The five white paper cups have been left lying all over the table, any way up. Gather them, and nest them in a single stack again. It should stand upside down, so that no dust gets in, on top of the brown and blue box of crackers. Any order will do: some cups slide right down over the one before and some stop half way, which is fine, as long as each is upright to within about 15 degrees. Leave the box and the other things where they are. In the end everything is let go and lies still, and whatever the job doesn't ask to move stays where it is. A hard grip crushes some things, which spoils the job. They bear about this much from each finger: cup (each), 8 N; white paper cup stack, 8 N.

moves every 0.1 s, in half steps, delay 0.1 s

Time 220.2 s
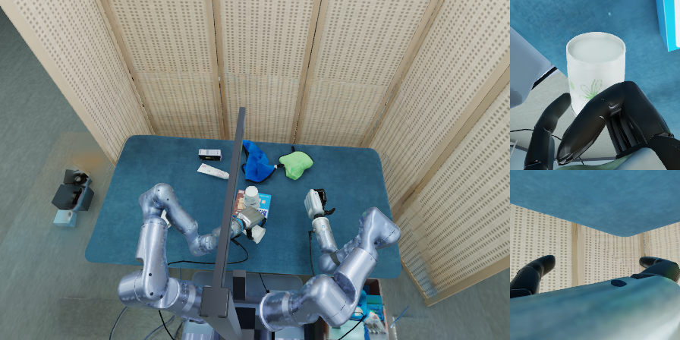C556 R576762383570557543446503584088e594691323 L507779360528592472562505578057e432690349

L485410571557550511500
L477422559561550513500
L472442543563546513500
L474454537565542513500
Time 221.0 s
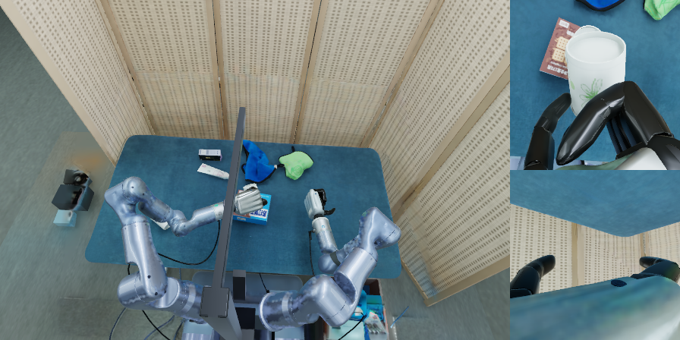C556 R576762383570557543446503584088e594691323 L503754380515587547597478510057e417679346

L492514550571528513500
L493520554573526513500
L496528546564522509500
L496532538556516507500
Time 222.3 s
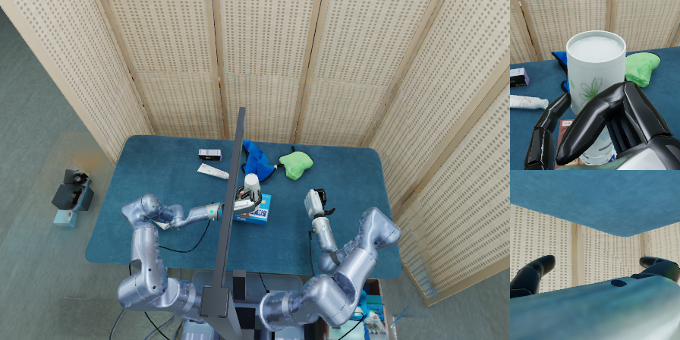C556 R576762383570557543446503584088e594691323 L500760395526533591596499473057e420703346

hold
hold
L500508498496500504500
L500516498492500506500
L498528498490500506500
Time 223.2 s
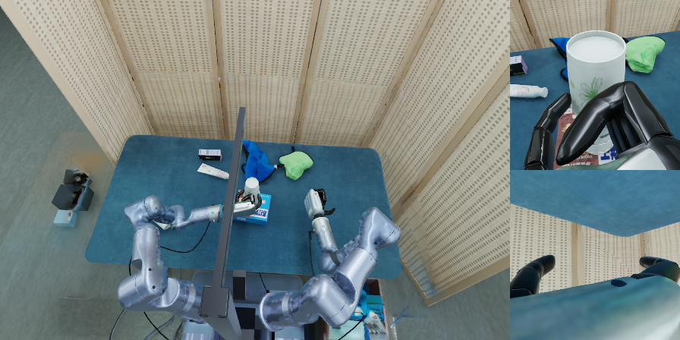C556 R576762383570557543446503584088e594691323 L500769395524539589596501473057e422706346

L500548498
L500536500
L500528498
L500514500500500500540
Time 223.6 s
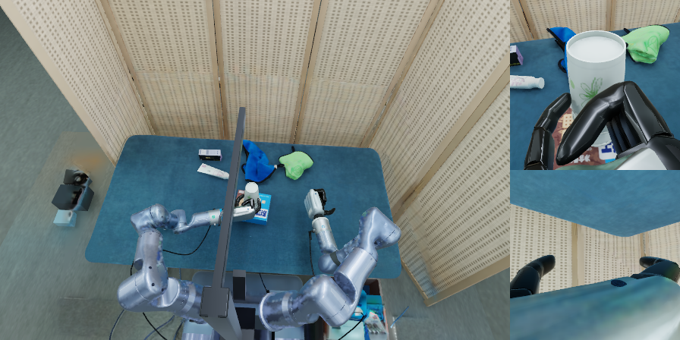C556 R576762383570557543446503584088e594691323 L500777395524540589596502473057e424714343

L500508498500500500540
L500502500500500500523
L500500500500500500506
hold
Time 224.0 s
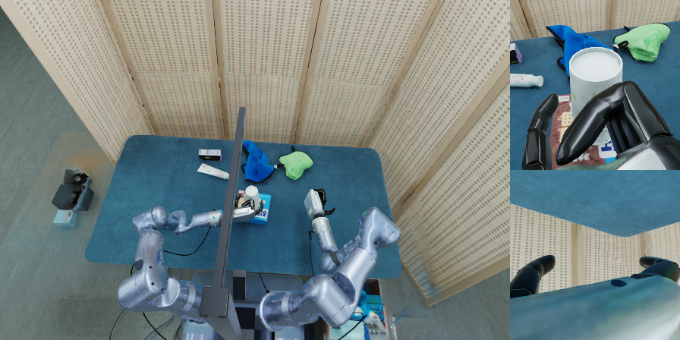C556 R576762383570557543446503584088e594691323 L500779394524540589596502473088e424716342

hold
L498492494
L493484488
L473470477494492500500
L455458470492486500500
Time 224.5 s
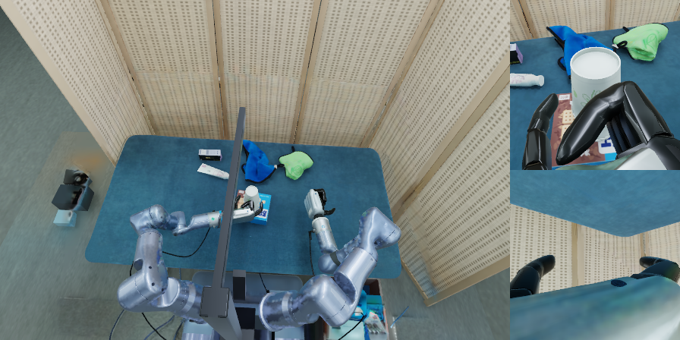C556 R576762383570557543446503584088e594691323 L499777392524540589596502473088e421713343

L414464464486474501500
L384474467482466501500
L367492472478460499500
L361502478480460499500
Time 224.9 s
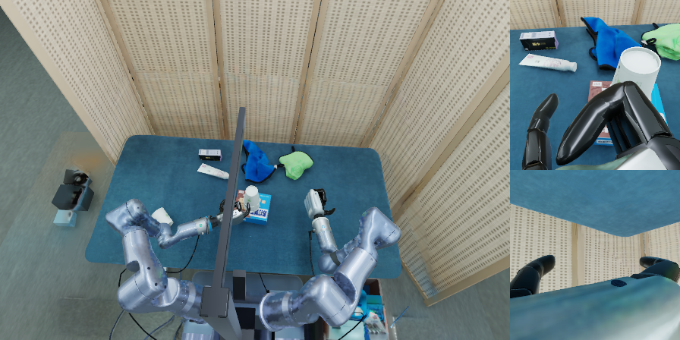C556 R576762383570557543446503584088e594691323 L482770385507547588600501491088e408703341

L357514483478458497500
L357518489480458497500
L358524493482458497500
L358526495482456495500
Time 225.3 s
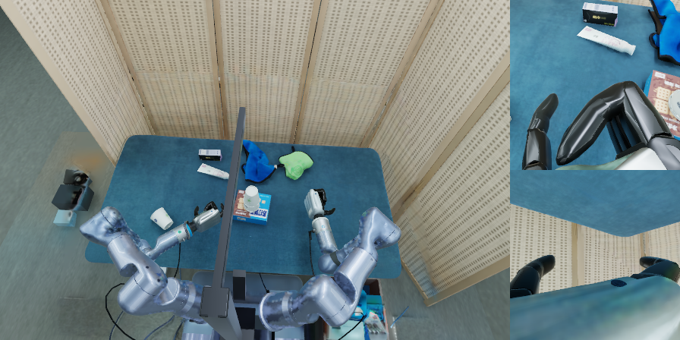C556 R576762383570557543446503584088e594691323 L454773382485560579598499520088e394700332

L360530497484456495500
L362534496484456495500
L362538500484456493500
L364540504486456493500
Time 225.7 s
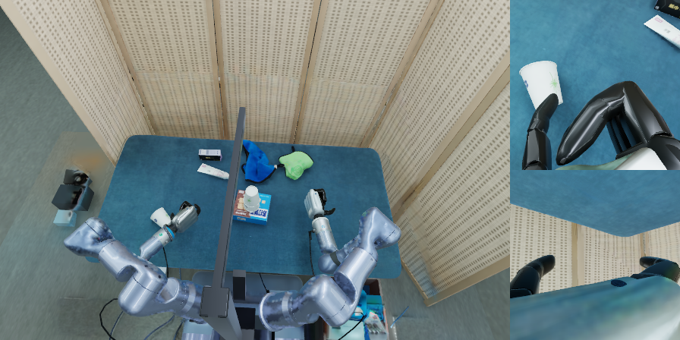C556 R576762383570557543446503584089e594691323 L427780381466571562587499549088e386700324

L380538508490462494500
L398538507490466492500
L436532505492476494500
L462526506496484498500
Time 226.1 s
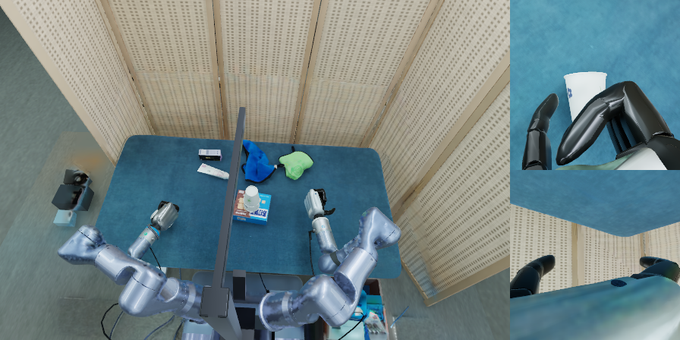C556 R576762383570557543446503584089e594691323 L404788382456578545572500570088e383701319

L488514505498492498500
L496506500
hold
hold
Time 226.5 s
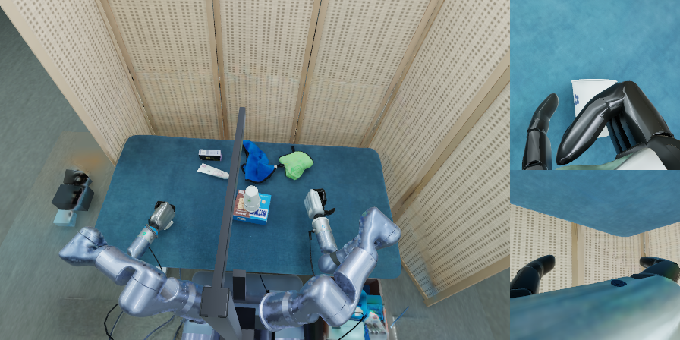C556 R576762383570557543446503584089e594691323 L401790383454578542568500573088e384703319

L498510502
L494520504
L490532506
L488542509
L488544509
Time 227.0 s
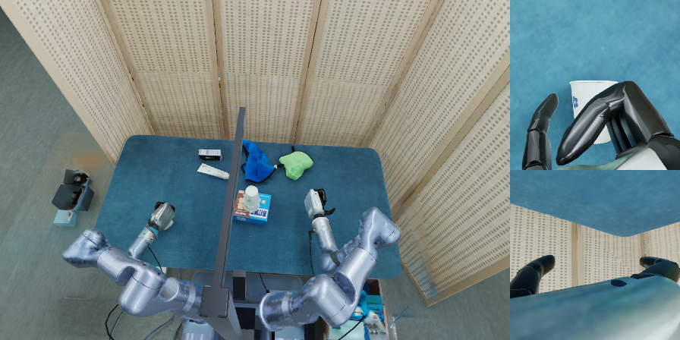C556 R576762383570557543446503584089e594691323 L400795384455579542568500574088e385707318

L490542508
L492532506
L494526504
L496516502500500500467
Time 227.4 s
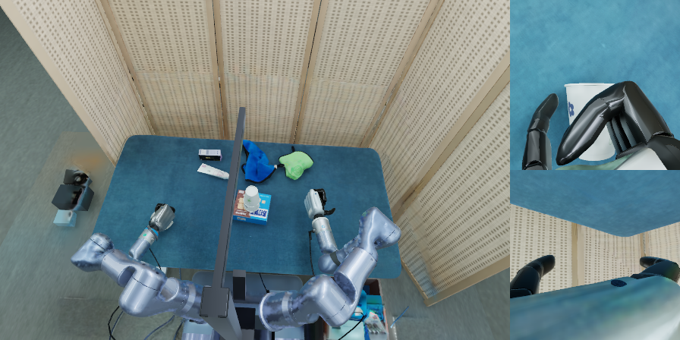C556 R576762383570557543446503584089e594691323 L398802386455579542568500574088e387713318

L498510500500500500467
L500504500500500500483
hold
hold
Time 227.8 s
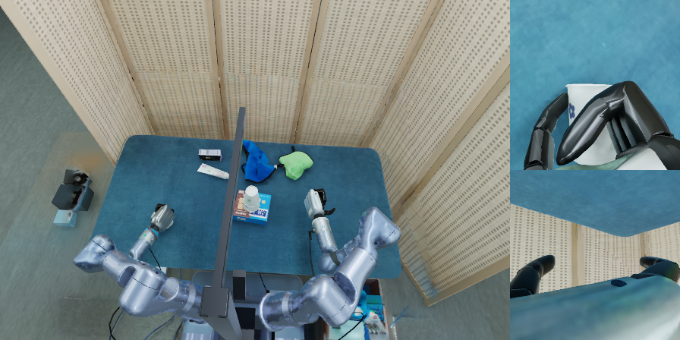C556 R576762383570557543446503584089e594691323 L397803386455579542568499574060e387715317

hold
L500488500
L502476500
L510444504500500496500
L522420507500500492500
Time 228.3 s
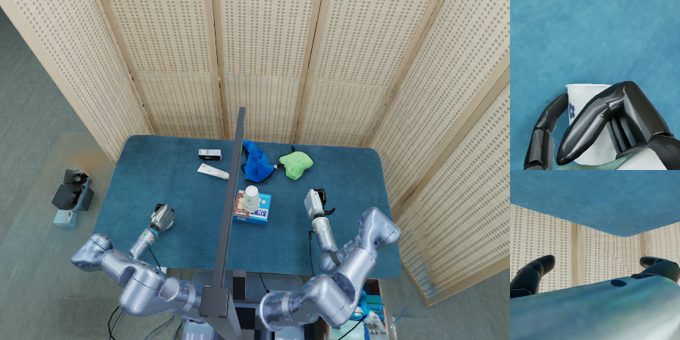C556 R576762383570557543446503584089e594691323 L398801385455579541568500574060e386711318

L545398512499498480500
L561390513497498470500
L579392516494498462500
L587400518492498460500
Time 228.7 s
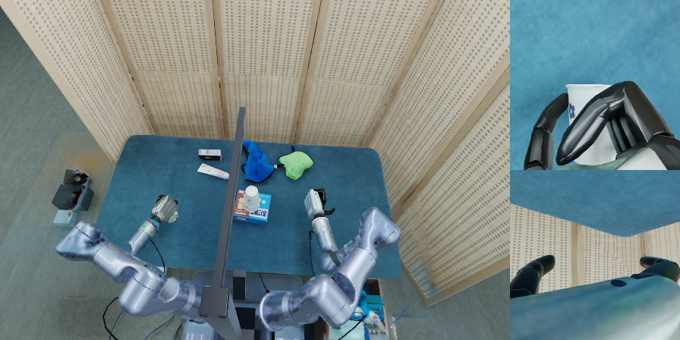C556 R576762383570557543446503584089e594691323 L409782387469587538566491575060e384695321

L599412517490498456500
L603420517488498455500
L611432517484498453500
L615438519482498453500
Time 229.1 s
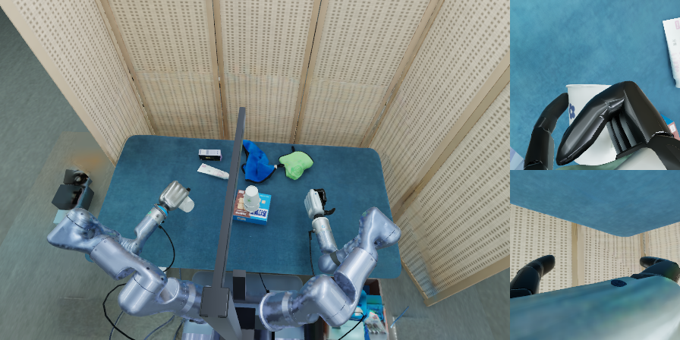C556 R576762383570557543446503584089e594691323 L428767389498596529558477578060e385681324

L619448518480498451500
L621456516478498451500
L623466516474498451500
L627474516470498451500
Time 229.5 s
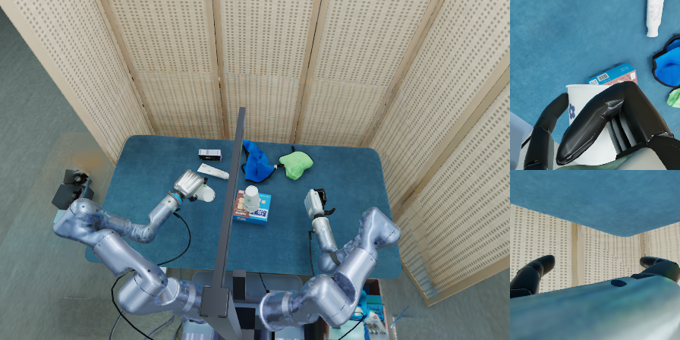C556 R576762383570557543446503584089e594691323 L452758393532594513546472585060e390677328

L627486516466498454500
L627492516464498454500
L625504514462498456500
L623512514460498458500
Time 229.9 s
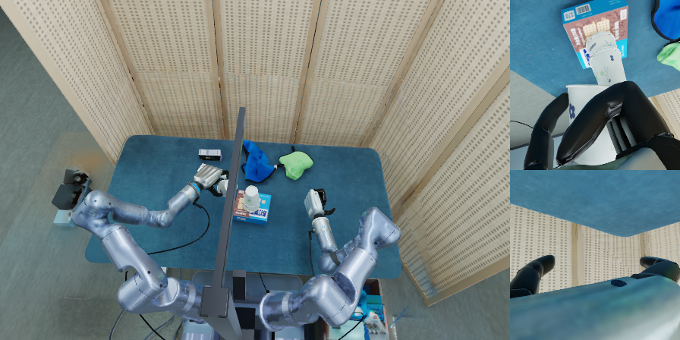C556 R576762383570557543446503584089e594691323 L476756396563578492534481592060e397679335

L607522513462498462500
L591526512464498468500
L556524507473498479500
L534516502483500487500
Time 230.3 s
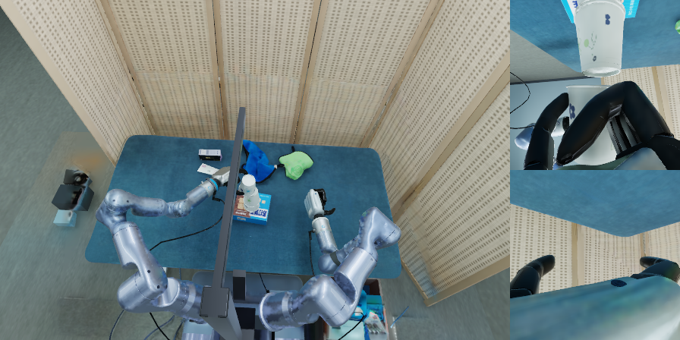C556 R576762383570557543446503584089e594691323 L495760398580555476529499596060e404688341

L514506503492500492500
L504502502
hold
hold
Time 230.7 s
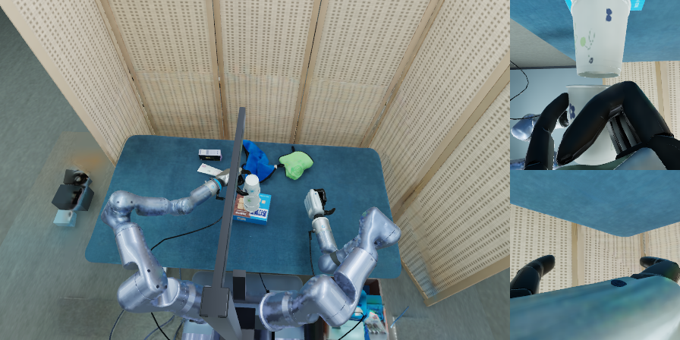C556 R576762383570557543446503584089e594691323 L498761398582550473529503596060e406692342

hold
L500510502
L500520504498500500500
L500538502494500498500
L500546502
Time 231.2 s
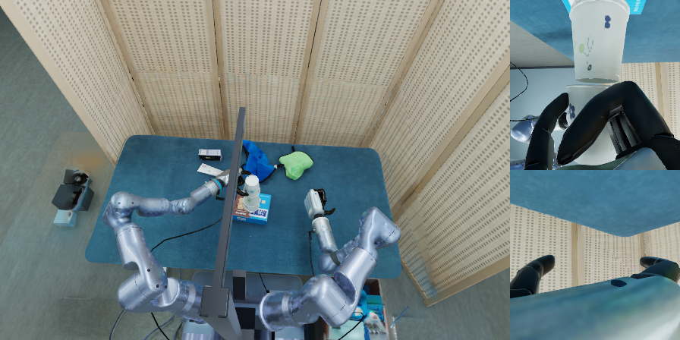C556 R576762383570557543446503584089e594691323 L499764399583549473530503595060e406694342

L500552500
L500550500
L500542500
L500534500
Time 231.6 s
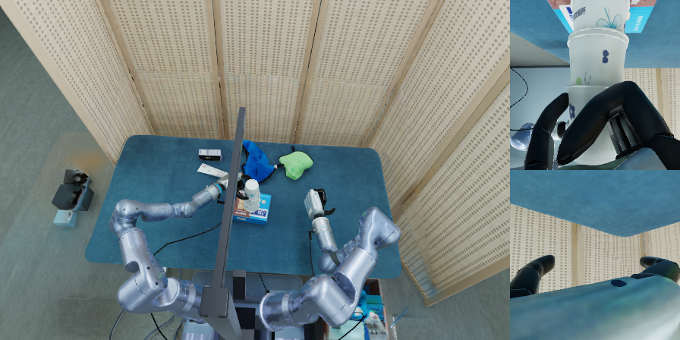C556 R576762383570557543446503584089e594691323 L498773399583549472530504595060e407703340

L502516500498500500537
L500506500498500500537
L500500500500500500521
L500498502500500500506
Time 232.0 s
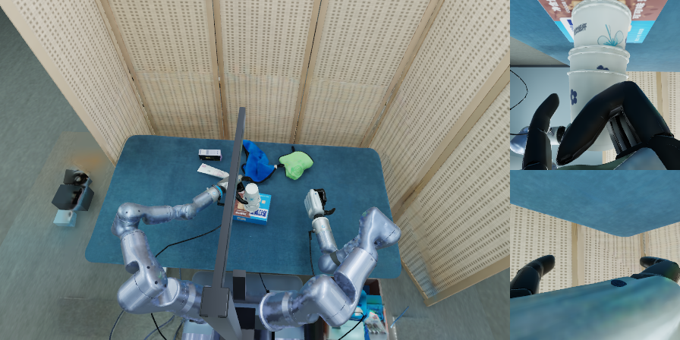C556 R576762383570557543446503584089e594691323 L498777399583549472530505595087e407707340

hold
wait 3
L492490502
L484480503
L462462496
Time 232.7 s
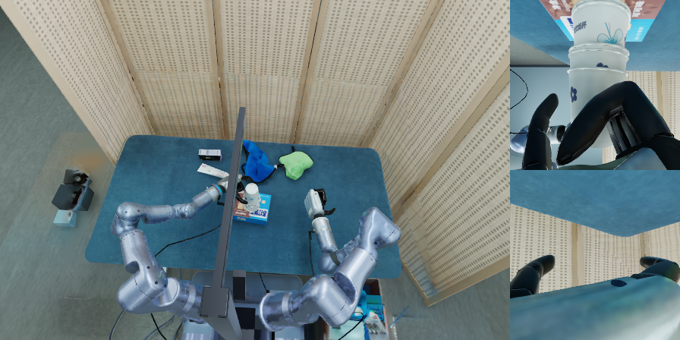C556 R576762383570557543446503584089e594691323 L498775399583548471530505595088e406705339

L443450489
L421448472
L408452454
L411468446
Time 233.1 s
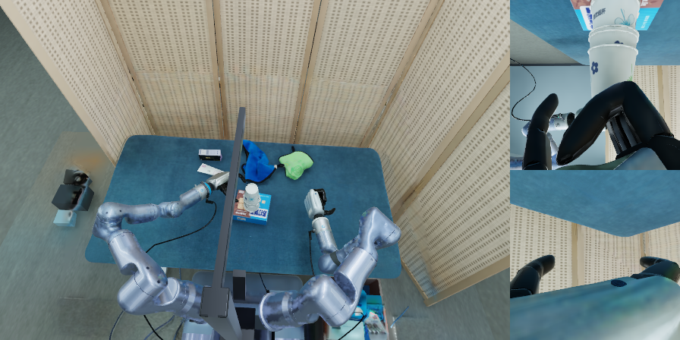C556 R576762383570557543446503584089e594691323 L486766395583548471530505595088e396697334

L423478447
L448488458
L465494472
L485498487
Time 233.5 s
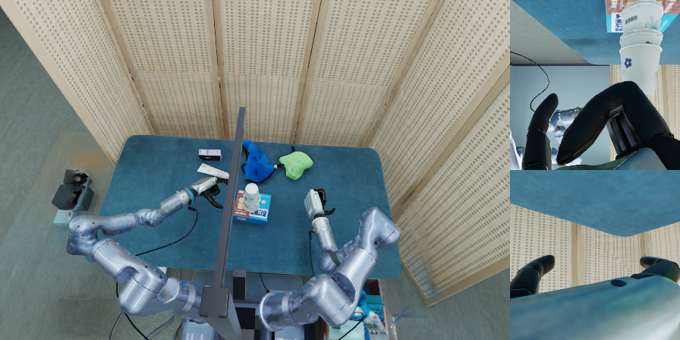C556 R576762383570557543446503584089e594691323 L473762386583548472530505595088e384693322

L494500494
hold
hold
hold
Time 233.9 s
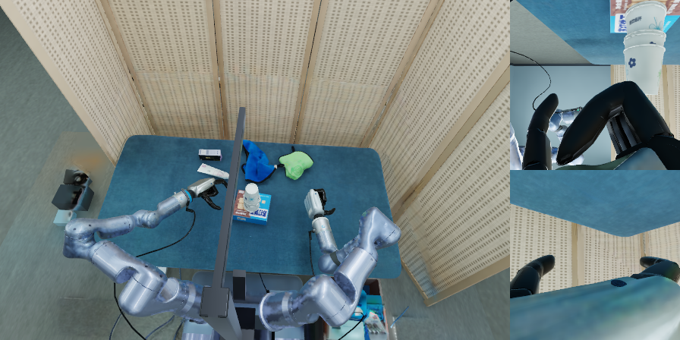C556 R576762383570557543446503584089e594691323 L472761385583548472530505595088e383693320

hold
hold
hold
hold
